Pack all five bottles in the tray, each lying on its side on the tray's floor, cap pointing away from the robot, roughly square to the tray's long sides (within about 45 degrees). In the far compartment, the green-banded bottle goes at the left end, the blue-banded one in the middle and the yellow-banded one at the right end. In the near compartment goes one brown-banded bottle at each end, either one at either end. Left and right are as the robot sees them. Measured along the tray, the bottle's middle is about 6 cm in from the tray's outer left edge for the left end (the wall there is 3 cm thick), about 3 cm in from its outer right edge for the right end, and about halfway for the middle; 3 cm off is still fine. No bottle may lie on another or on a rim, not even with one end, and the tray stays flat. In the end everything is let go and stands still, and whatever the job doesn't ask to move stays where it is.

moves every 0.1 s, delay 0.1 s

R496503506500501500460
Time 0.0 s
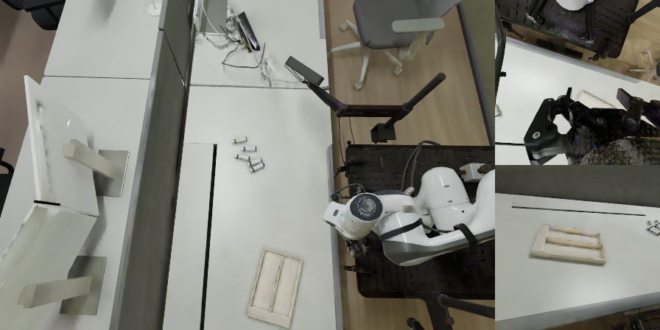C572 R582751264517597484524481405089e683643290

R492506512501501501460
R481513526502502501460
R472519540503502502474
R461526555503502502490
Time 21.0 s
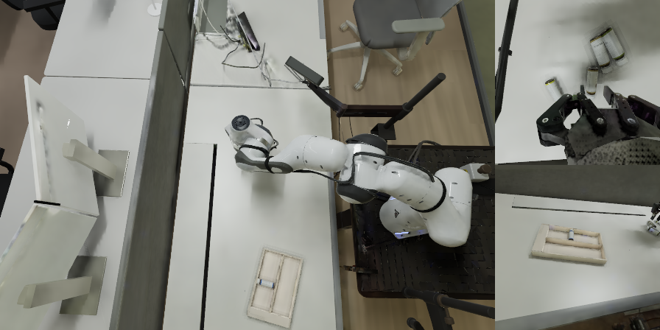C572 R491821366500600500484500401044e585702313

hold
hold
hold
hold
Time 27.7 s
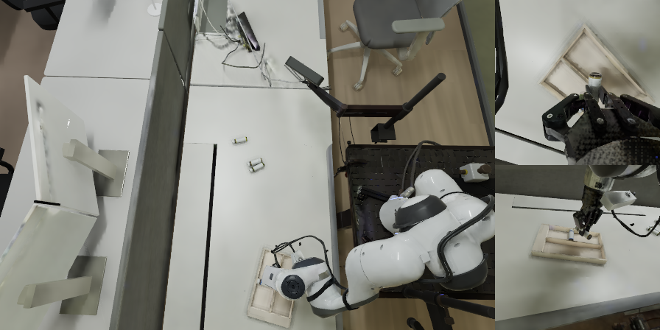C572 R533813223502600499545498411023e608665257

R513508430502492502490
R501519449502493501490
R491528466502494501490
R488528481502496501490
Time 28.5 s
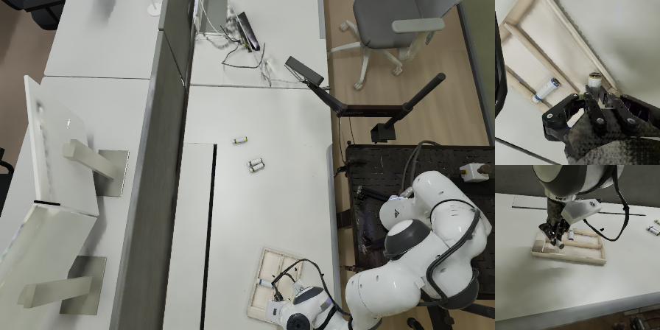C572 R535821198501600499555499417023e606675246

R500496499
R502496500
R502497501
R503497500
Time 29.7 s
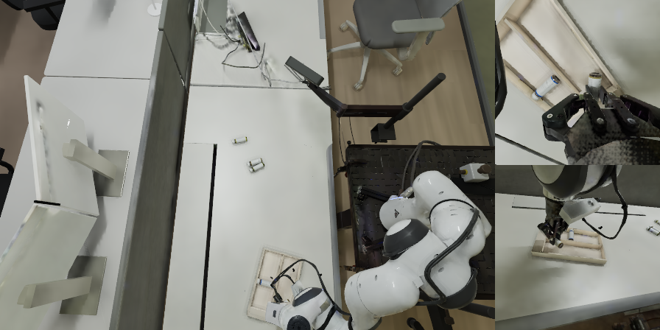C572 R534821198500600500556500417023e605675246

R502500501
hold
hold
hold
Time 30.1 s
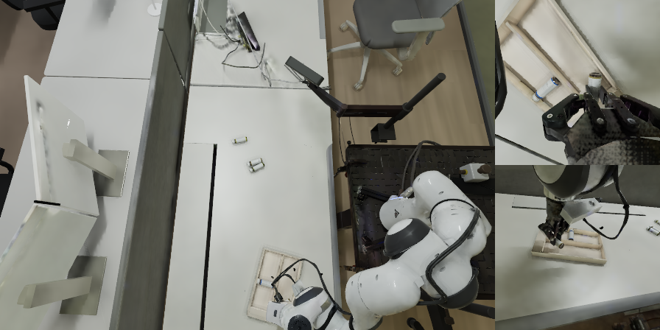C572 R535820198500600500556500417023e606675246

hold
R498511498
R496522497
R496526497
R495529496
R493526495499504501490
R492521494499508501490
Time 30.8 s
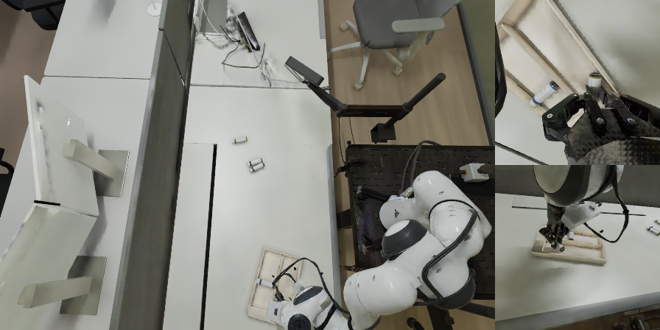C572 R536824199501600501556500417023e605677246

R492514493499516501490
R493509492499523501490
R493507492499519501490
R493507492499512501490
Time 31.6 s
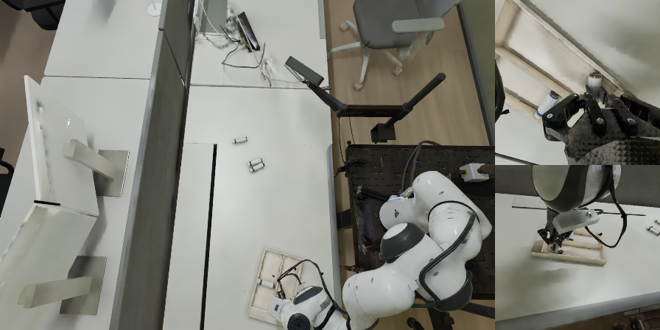C572 R536827199501600501536500407023e604679244

R495507495
R496505498
R497503500
hold
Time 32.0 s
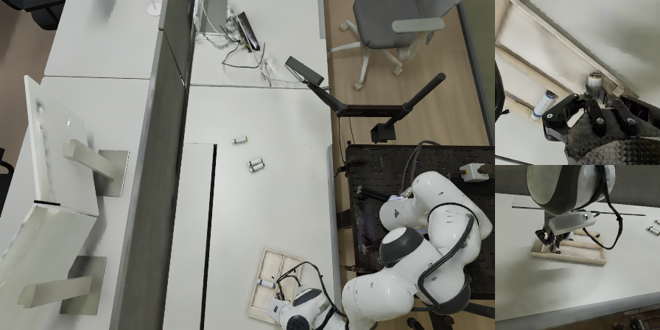C572 R535829197500600500535500406023e605681242

R500499502
R500499501
hold
hold
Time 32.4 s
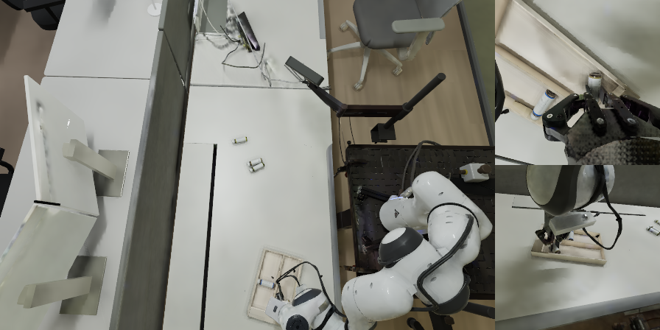C572 R534829197500600500535500406024e604681242

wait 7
R502499501
R502499500
R502499500
R502499500
R502499500500500500521
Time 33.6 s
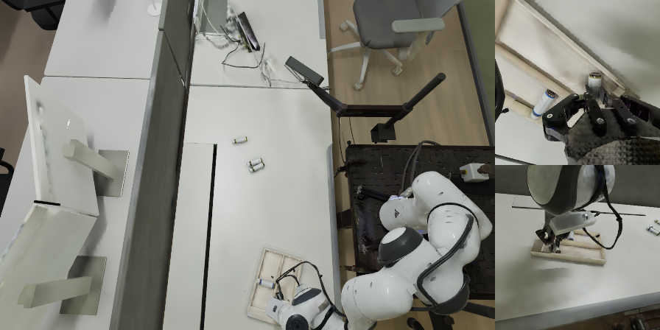C572 R534829197500600500535500406024e604681242

R502499500500500500521
R502498500500500500521
R502498500500500500512
R503491501
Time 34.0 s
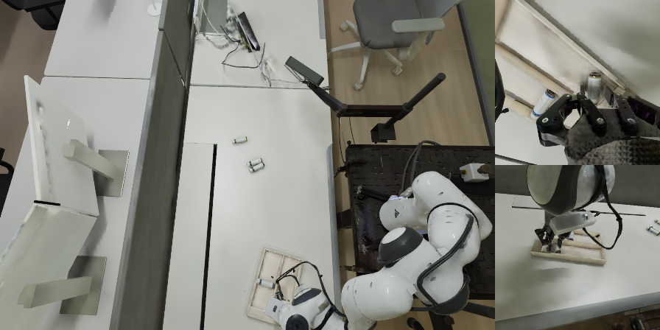C572 R534829197500600500535500407044e604681242

R503483502
R504464507
R505448513
R501448540
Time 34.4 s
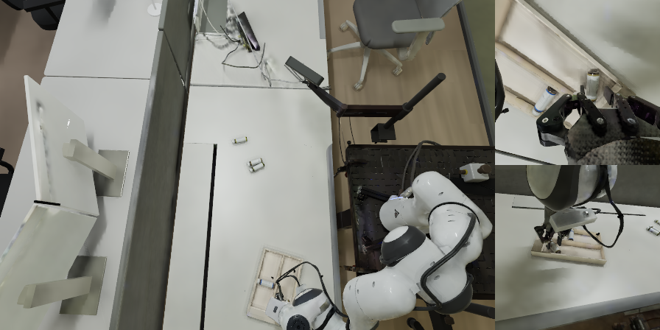C572 R534825197499600499535500406044e606678244

R497453565501500500500
R491469587502501501500
R488484598
R486494598501502502500
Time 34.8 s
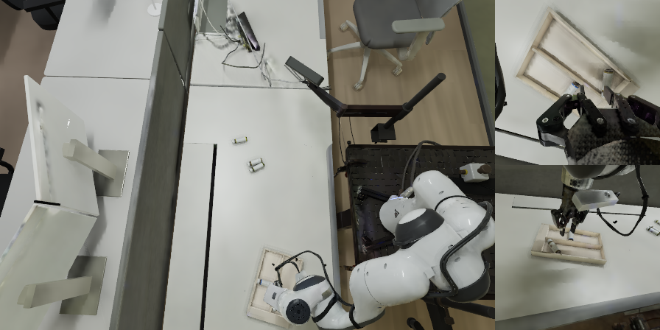C572 R531812213498600499535500406044e608668253

R485499593500502503500
R484500589500502504500
R483498587500501504500
R482497586500501504500
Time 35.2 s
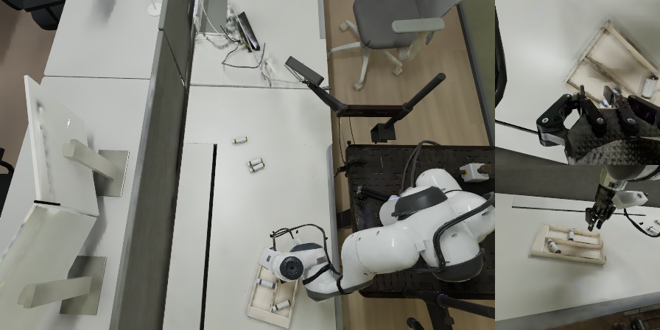C572 R525812243495600499533501406044e606664264

R482495585500502504500
R481495585500502504500
R481495584499502504500
R480496584499502504500
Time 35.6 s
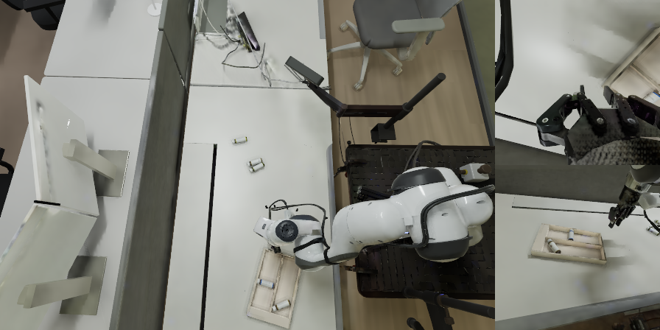C572 R519812271491600500532503405044e604663275

R479497583499502504500
R477498583499502504500
R473500581499502505500
R470502581499502505500
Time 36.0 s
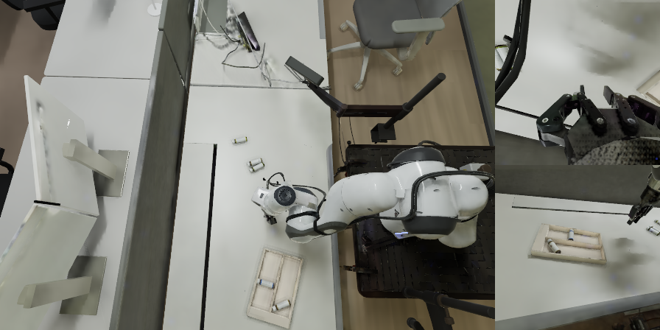C572 R515810299487599500529504404044e602663288

R468506582499502505500
R467509584499502504500
R466510584498502504500
R466510585498502504500
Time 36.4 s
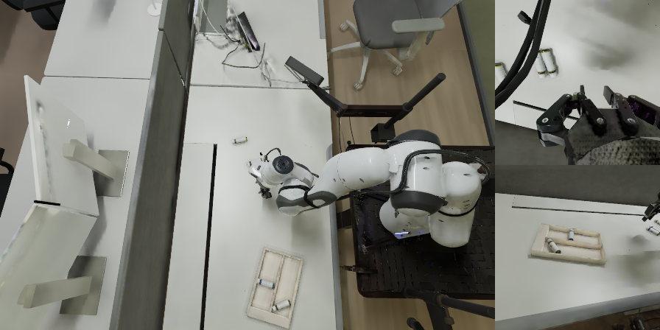C572 R510808326481598500527505404044e601666301

R465510584497502503500
R465510585498501503500
R465510585498501503500
R464511584498501503500
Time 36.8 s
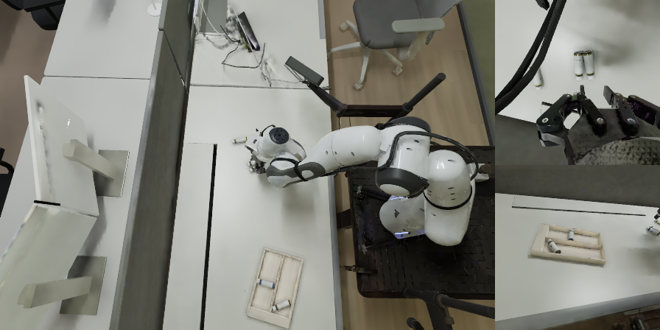C572 R504808353477597501525506403044e600673314

R464512584497501503500
R463518575497501503500
R462523567497501503500
R464530548498501502500
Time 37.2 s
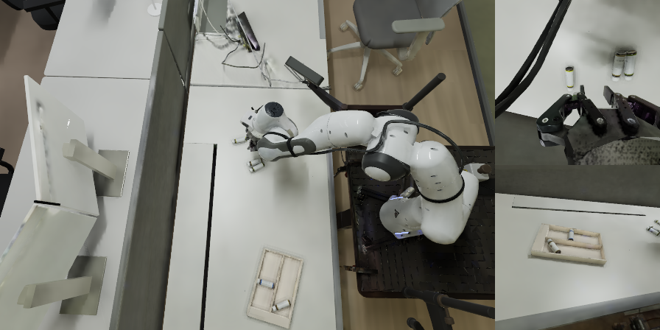C572 R497809378474597500523506403044e598684325

R465535532
R470533516
R475528508
R482519504
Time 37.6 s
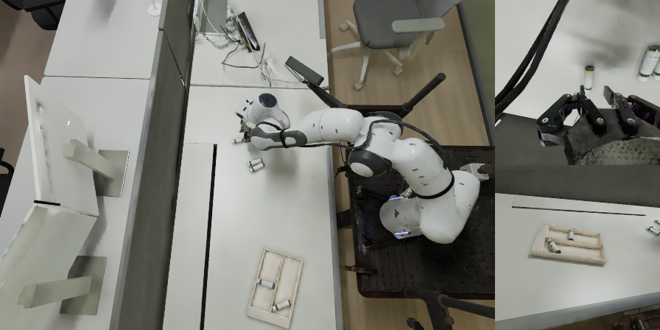C572 R491816389472596500521506402044e595697331

R488512501
R491507500
R493505498
R495506498
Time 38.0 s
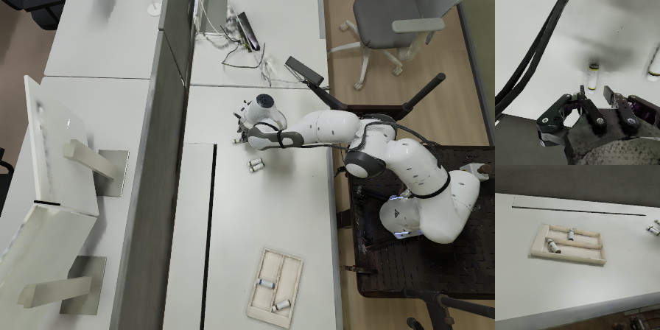C572 R488818390471596499521506402044e594702332

R495507498
R496507499
R496506501
R498504502
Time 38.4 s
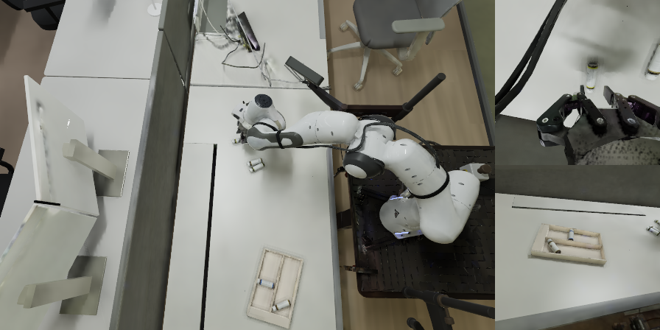C572 R487819389472596498522504403044e593703331

R500501503
R501499502
R502498501
R502498500
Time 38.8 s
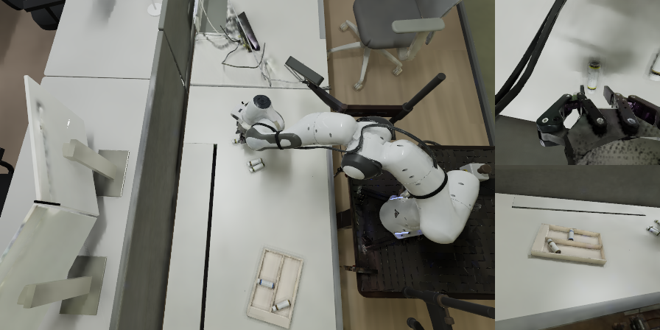C572 R486820389472596499523505403044e593705331

R502498499
R502498499
R502499499
R502499499
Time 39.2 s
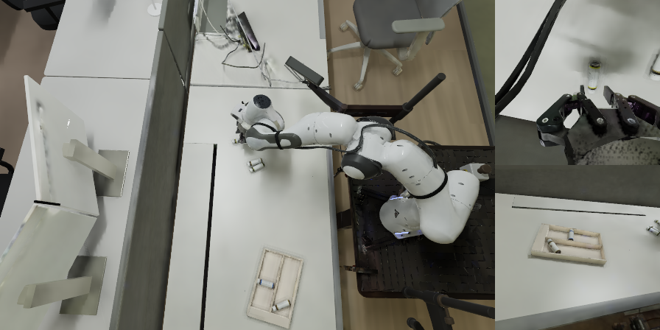C572 R486820389472596499522505403044e593705331

R502498499
R503498500
R503498500
R503499500
R502499499
R502499499
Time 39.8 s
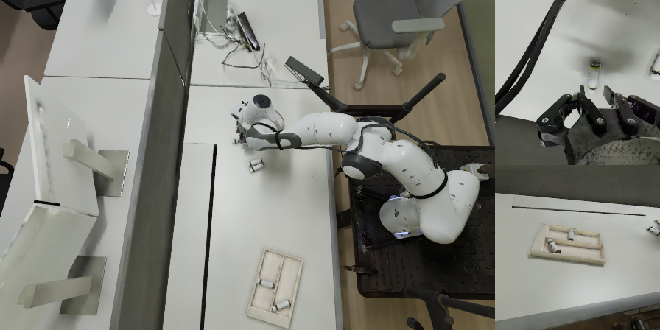C572 R486820389472596499522505403044e593705331

R502500498
R502500499
hold
hold
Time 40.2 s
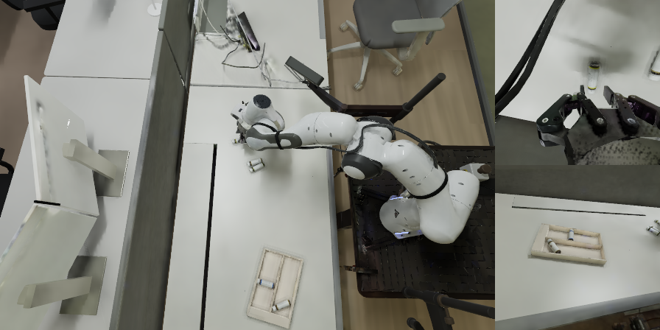C572 R487820389473596499522505403044e593705331

hold
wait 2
R498512502500499501500
R497524504500498501500
R497530504
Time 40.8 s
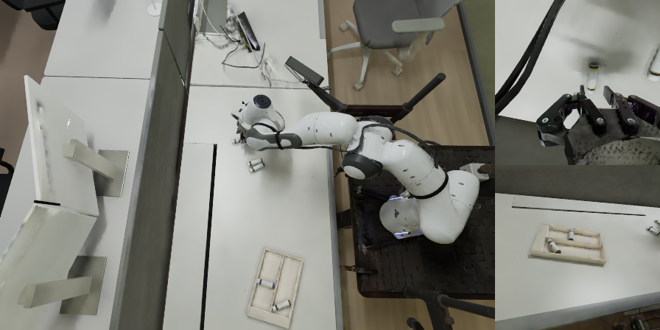C572 R487820389473596499522505403044e593705331

R495533505
R493528506500498503500
R491521506501498504500
R492512505501498504500
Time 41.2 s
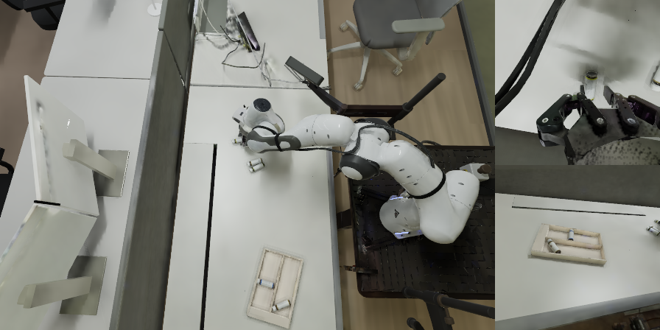C572 R489827388475597498522503403044e592708332

R493505504501498504500
R493502504501498504500
R493502503501498504500
R493502502500497503500
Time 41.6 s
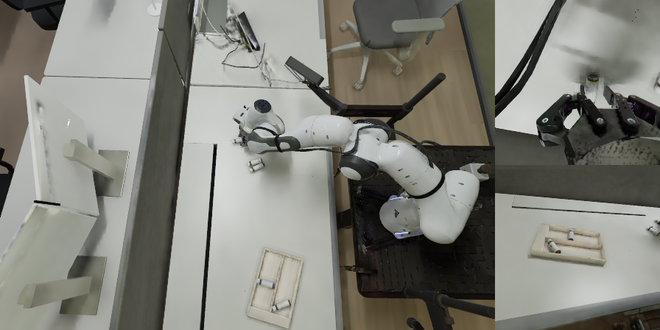C572 R489829389475597498522504403044e592710332

R494503502500497503500
R494503502500497503500
R494503502500497503500
R494503502500498503500
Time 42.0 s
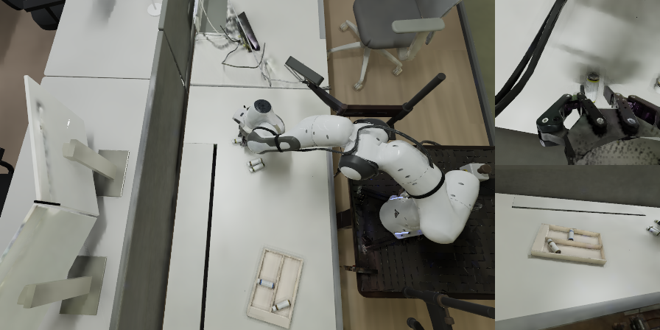C572 R489829389474597498523504403044e592710332

R495503502
R496504502
R496503501
R496502501
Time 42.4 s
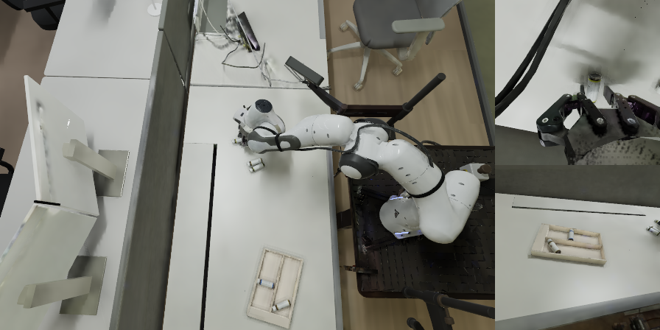C572 R489829389473596498524505403044e593710333

R497500500
R498499500
hold
hold
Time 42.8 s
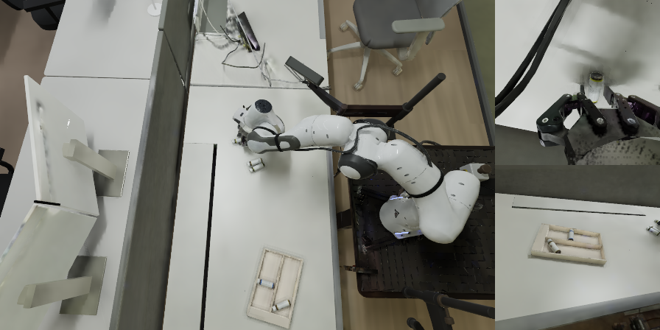C572 R488830389472596498524505403044e593712333

hold
hold
hold
hold
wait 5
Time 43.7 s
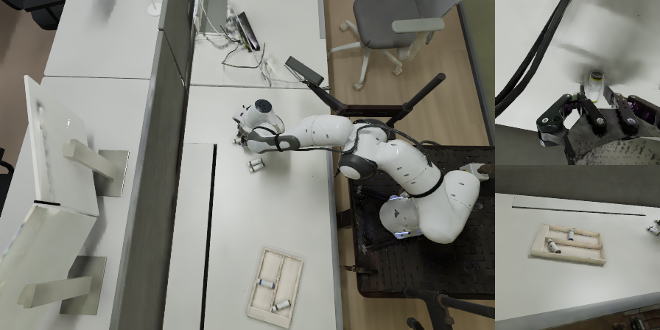C572 R487829389471596498524505403044e593712333

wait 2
R502500500
R502500500500500499460
R502500500500500499460
R502499500500500499460
R502499500500500500475
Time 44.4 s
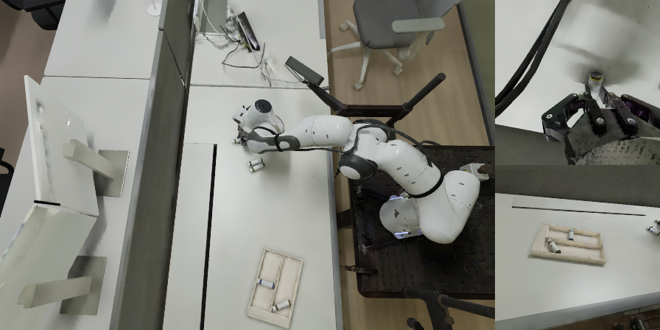C572 R487830389472596498524505403024e593712333

R501499500500500500477
R501499500500500500478
R502491500500500500478
R503484499
R505465495
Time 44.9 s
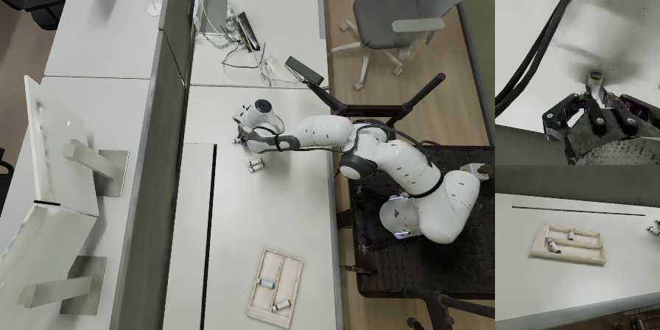C572 R487829389472596498524505403023e593711332

R508448491
R516444466500502499490
R524447443499503499490
R532464420499505499490
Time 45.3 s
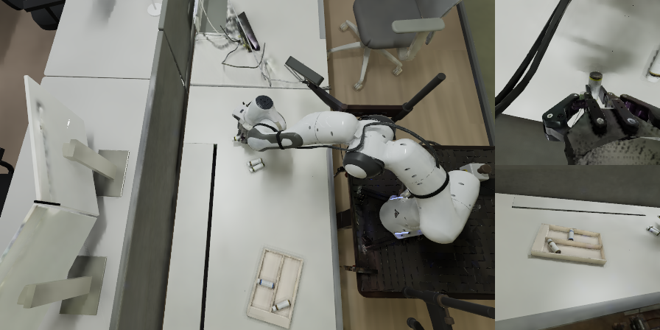C572 R487818387471596498524505403023e594701330

R537480408500508499490
R540491403500510499490
R540496404500511499490
R538495407500511499490
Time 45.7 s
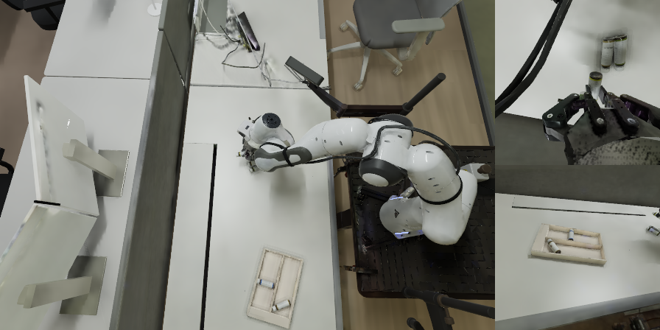C572 R494813361472596498519504402023e596682319

R535492411500511500490
R533490413500512500490
R531489413500512501490
R530489413500513501490
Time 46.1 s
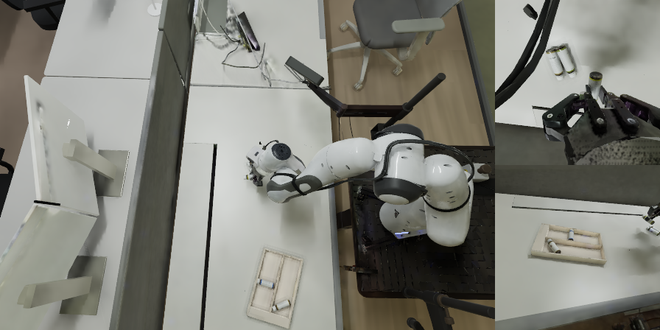C572 R504814333473596500510503401023e597672306

R529489413500513502490
R528489413500513502490
R527489413500512502490
R526489413500512502490
